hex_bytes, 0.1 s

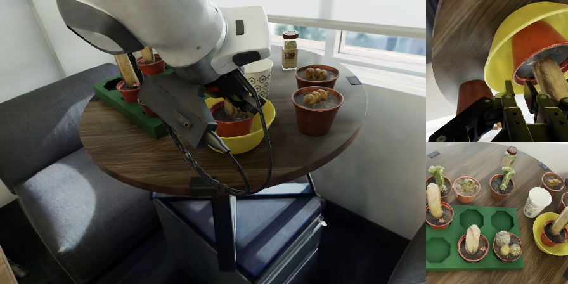R 28 271 466, 31 80 52, -64 -22 74, 19. Camera 379, -7 59 80, 99 11 0

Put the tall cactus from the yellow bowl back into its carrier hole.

801802833800800800C80
